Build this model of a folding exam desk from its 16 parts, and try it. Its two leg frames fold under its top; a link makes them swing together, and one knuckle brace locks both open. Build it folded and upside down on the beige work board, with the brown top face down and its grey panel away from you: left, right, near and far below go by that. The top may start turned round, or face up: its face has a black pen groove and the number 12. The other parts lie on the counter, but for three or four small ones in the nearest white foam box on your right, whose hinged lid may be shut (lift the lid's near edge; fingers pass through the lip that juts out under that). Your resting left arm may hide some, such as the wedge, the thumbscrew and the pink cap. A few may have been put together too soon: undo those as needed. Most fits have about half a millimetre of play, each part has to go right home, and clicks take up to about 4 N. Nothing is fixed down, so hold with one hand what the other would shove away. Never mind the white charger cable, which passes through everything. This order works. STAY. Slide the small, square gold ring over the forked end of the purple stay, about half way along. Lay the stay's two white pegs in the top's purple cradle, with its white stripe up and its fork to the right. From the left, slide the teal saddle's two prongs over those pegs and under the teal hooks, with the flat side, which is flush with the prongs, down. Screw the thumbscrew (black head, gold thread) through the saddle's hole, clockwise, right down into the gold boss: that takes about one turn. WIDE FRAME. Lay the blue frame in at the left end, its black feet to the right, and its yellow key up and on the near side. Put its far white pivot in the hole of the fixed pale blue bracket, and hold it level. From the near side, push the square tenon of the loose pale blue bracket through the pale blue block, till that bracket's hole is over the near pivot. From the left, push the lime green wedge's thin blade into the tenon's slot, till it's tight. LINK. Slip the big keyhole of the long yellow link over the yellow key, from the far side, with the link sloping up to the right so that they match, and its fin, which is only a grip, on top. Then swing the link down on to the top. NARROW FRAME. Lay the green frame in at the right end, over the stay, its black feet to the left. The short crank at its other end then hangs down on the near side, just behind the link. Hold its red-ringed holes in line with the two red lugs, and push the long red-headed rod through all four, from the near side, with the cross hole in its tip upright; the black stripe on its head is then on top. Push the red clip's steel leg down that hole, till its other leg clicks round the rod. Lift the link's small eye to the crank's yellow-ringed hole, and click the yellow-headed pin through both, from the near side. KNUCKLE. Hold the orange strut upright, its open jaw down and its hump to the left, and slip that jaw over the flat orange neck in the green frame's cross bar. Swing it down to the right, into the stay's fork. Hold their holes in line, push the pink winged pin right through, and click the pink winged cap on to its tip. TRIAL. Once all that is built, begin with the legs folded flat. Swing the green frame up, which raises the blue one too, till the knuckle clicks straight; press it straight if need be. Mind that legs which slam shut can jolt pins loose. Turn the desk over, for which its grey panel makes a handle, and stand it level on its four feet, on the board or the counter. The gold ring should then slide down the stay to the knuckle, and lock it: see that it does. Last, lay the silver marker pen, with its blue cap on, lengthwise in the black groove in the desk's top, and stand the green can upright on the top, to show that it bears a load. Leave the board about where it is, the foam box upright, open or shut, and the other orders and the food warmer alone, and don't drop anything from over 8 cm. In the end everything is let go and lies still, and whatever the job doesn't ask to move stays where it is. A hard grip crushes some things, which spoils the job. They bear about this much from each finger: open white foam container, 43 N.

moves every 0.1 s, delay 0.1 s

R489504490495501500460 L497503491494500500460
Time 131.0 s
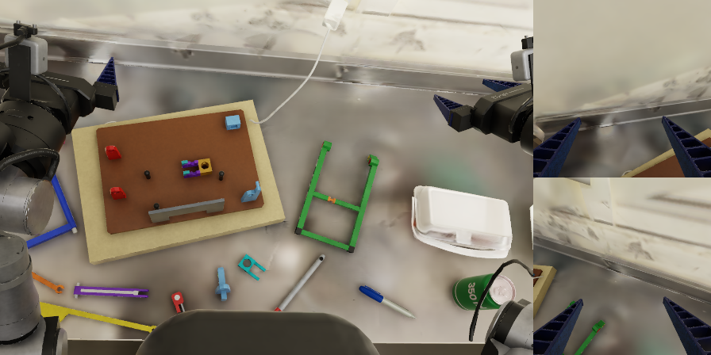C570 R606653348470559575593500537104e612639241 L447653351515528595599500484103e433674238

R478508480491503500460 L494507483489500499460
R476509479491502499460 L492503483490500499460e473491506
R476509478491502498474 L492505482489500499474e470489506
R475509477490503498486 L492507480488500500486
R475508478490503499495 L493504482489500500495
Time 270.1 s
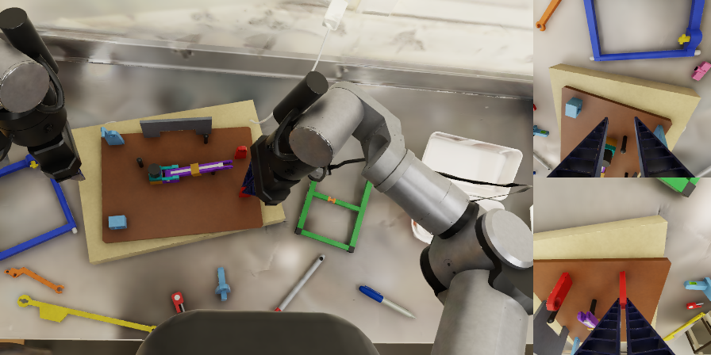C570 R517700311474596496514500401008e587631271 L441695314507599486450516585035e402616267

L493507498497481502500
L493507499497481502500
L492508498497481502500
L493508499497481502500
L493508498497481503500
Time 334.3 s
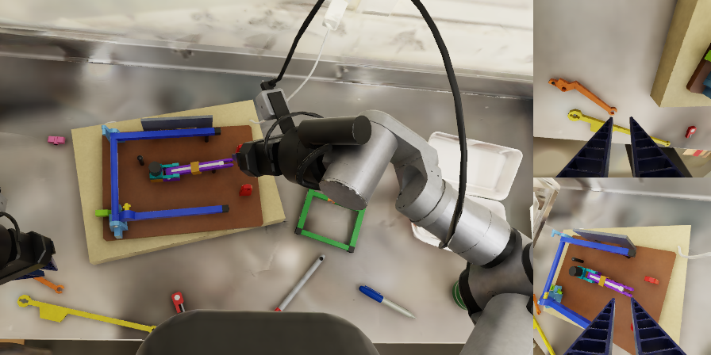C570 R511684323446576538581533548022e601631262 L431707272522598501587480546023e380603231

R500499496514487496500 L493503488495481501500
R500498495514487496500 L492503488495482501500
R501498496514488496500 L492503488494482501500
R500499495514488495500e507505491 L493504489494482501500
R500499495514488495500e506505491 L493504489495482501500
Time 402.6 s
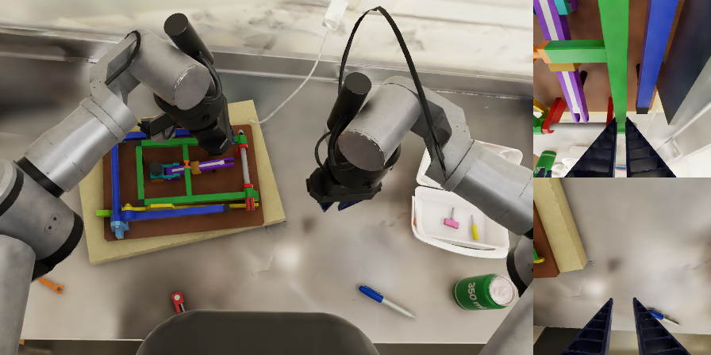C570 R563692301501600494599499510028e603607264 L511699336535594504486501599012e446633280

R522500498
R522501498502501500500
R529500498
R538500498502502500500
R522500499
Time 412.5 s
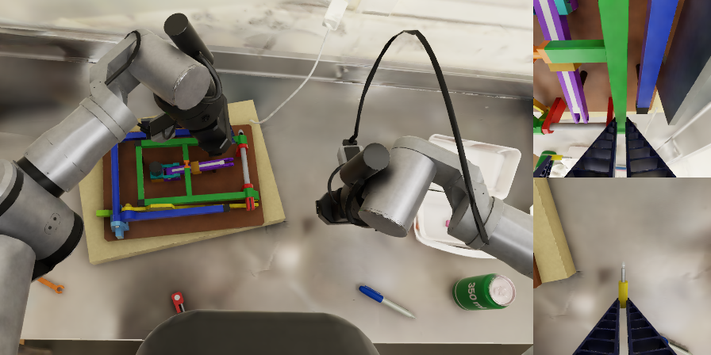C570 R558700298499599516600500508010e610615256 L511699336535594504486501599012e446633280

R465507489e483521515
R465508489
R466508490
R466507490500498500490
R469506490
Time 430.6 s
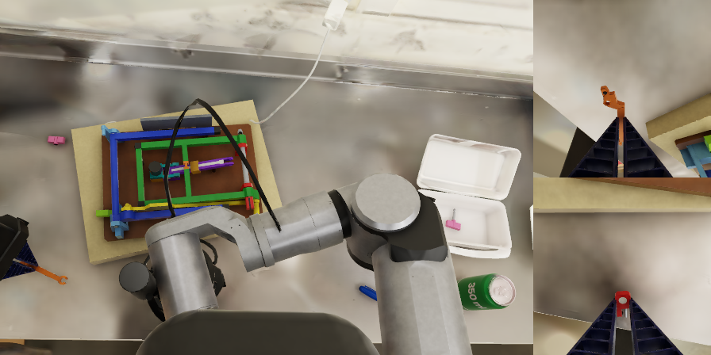C570 R498714263500600501598500521018e558628279 L428705276525596493537498593007e380624226

R525500504500512500490 L521478520499492492493
R524500504500512501490 L521479520499492492493
R524500503499511501490 L521479520498492491493
R524500504499512500490 L521478520498492491493
R523499505500512500490e529505493 L521478520498492492493
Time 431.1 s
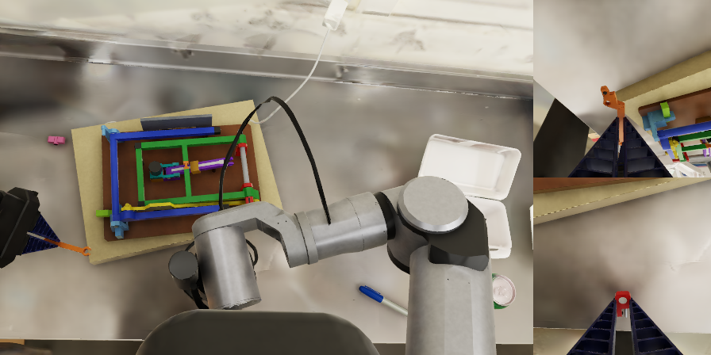C570 R511714265500600500600500499018e572628277 L439694286541591494522497598007e382627232

R523499505500511501490e530505491 L521479520498492492493
R524500503499512501490 L522479520498492491493
R524500504500512500490 L521479519497493491493
R524500505500512500490 L522480519496493492493
R524500505500512501490 L524482521496493492493
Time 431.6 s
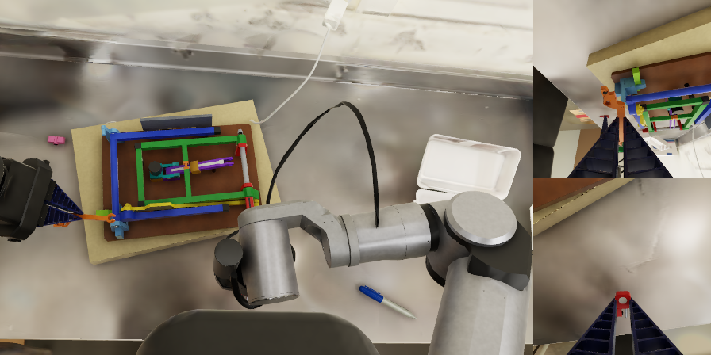C570 R522714267500600500598500480018e585627273 L449684294554584495509500600007e385630239

R523500505500512501490 L524483520497493491493
R523499504500512500490 L524487521496493491493
R524499505500512500490 L525489523496493491493
R524500505500512500490 L526490522496493491493
R519502503500510500490 L526493523495494491493
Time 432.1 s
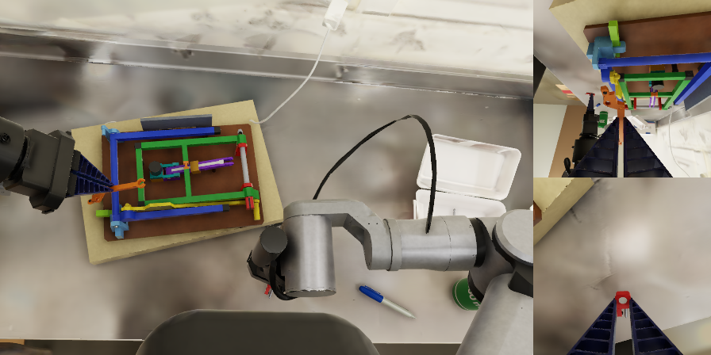C570 R535715270501600500591499458018e597625267 L463677305567574497497508600007e391635247

R513504502500507501490e514503488 L527497523495494491493
R510504502500505501490e511504490 L525498521495494492493
R507503502499503500490 L515499513497496495493
R502503502 L512499511498497496493
R500504501 L513499511497497496493
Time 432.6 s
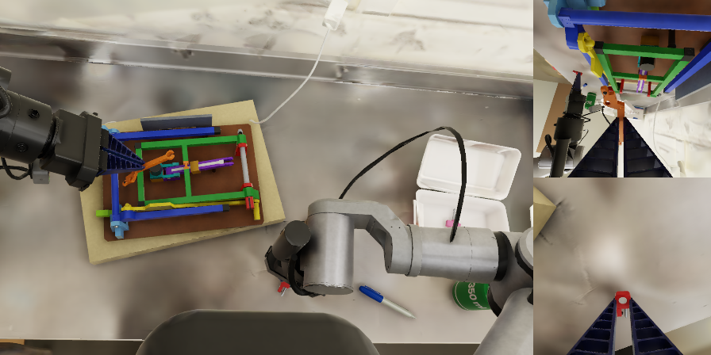C570 R540717270500600499587499451018e602625263 L474676314576565498489516598007e398640254

R499505500 L513500511497498496493
R500504500 L510500509498498497493
R500503500 L508500507498498497493
R500503501 L507499506498499498493
R499503501 L506499505499499498493
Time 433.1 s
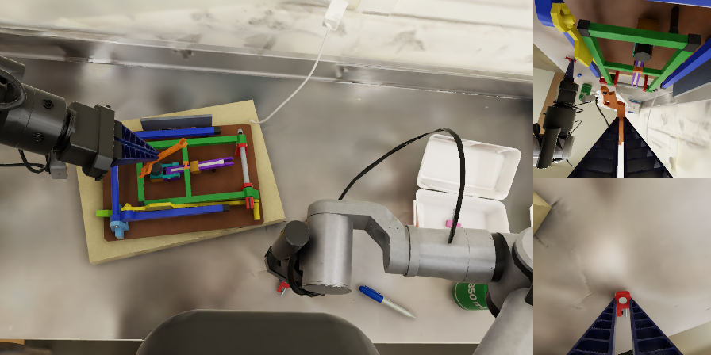C570 R540718270500600499587499451018e602626263 L479676317579561497487520597007e402642257

R499502500 L506499505499499498493
R500502500 L506500505498498498493
R500502500 L506500505
L503500502
hold
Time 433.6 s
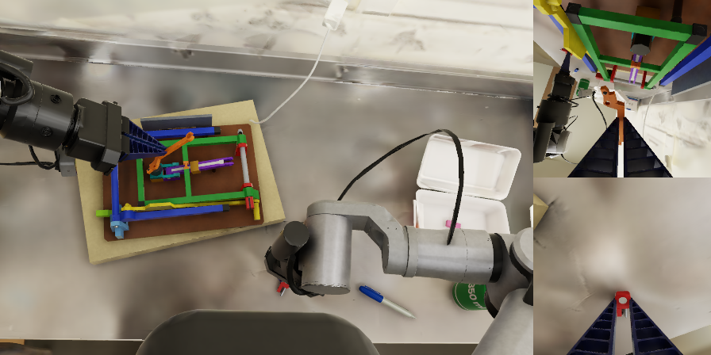C570 R540719270500600499587499451018e602627263 L481676319580559498486522596007e404642258

hold
hold
R499500501501500500515
R499500501501500500515
R500500499500500500512
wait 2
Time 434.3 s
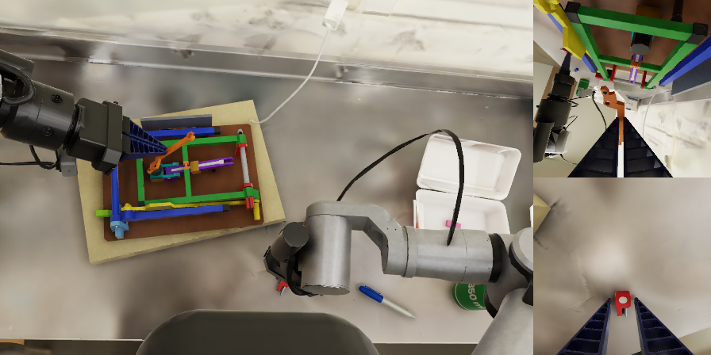C570 R540719270500600500587500451031e602626262 L481676319580559498486523596007e404642259

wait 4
R500497500492500504500
R500494500485499508500
R502496508485501508500
R501498507484501508500
R501499505483501508500
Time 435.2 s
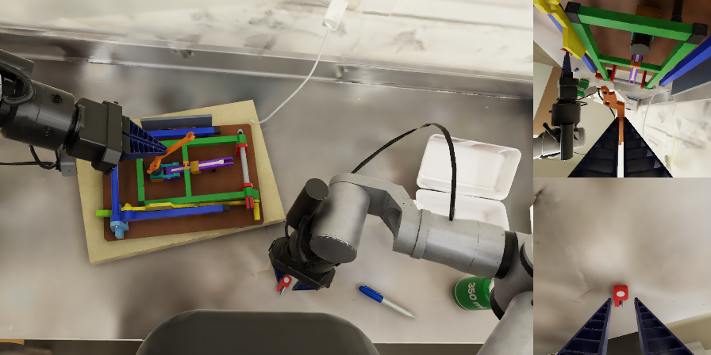C570 R540717269488596476589500454031e603626262 L481676319580559498486522596007e404642259

R501499505484501508500
R501500505491501505500
R500501505
hold
hold
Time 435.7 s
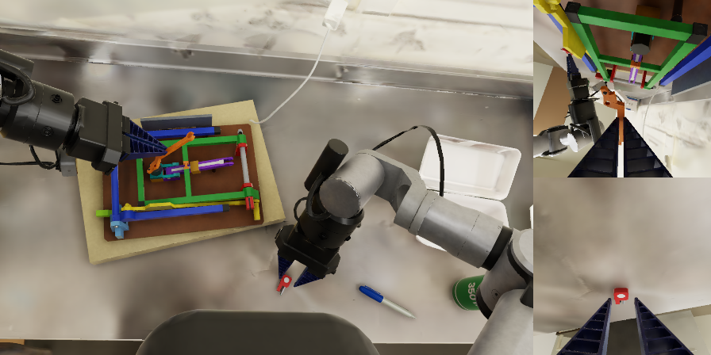C570 R540717270480591463588500453031e601629263 L481676319580559498486522596007e404642259

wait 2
R499503500
R498505499500501500500
R498506499
R499504499
hold
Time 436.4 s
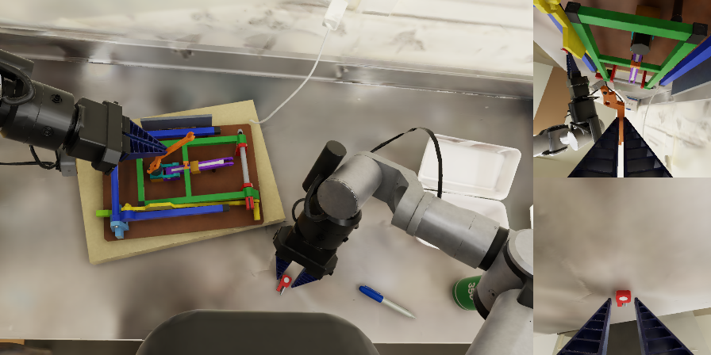C570 R539719270480590462588500453031e600630263 L481676319580559498486522596007e404642259

hold
hold
R501500500500500500468
R500500500500500500468
R500500500500500500482
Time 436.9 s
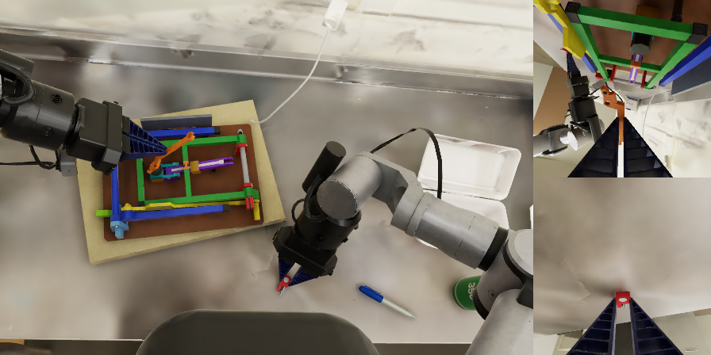C570 R539719270480590463588500453018e601628262 L481676319580559498486522596007e404642259

R500500500500500500482
R500500500500500500483
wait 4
R500485500
R500470500501500500490
R500460503509498501490
R499459502516495502490
R498458501519493502490
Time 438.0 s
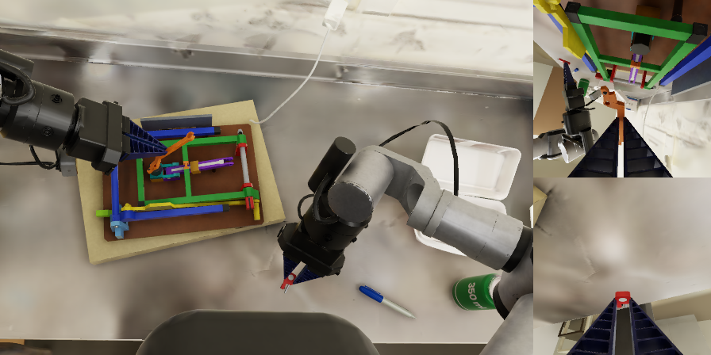C570 R540705270480594473589505454018e606620260 L481676319580559498486522596007e404642259

R498458501518493502490
R496460506518494502490
R494462512519494501490
R490470520518494500490
R488477527517494500490
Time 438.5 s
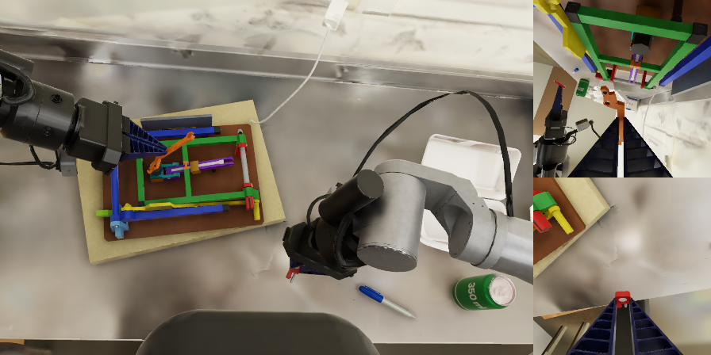C570 R538686276481598503593519468018e611608255 L481676319580559498486522596007e404642259

R491487519511496500490e497501504
R491494521511496500490e495507506
R488498528514495499490
R490498521511497499490
R489499521511497499490
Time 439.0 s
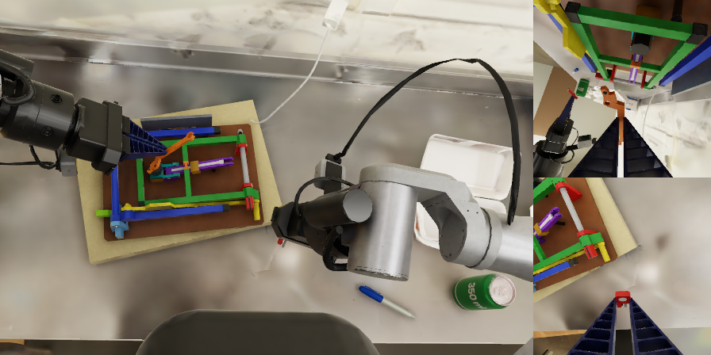C570 R533683289482596523595523479018e608608259 L481676319580559498486522596007e404642259

R488499529514495499490
R490499520510496499490
R490500521510497498490
R488499530514496498490
R491500522511497499490
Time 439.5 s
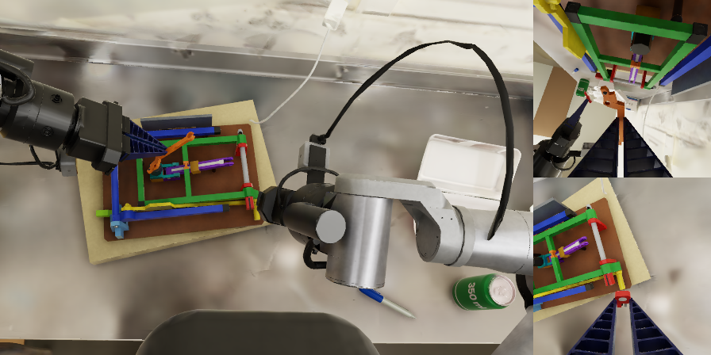C570 R528682303483588544597523492018e604611263 L481676319580559498486522596007e404642259

R491500522511498498490
R487500528514497497490
R490500521510497498490
R492501521510498498490e490515505
R488499531514497497490e486519507
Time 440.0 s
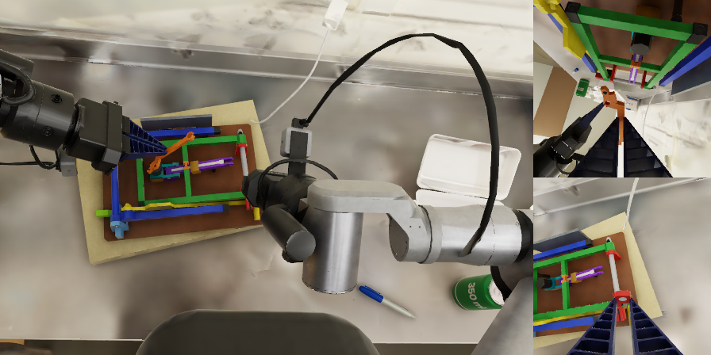C570 R522682317484576563598519502018e598617268 L481676319580559498486522596007e404642259

R491501521509498497490
R492501522510499497490
R489500530515498496490
R492502521510498497490
R493502519508499497490
